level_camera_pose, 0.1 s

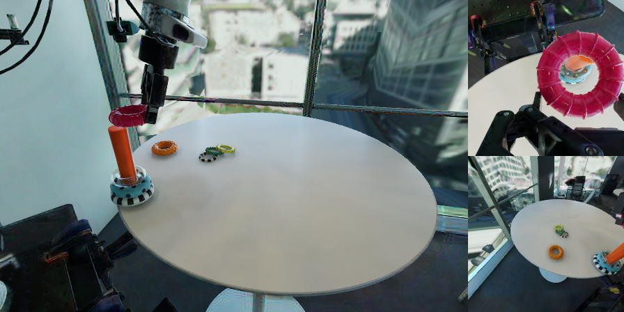R -195 199 542, -30 94 -15, -42 1 91, 85. Camera 415, 0 48 88, 100 0 0
R451550385470594485458501591085

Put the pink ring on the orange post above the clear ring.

R445548386469594484460502592044
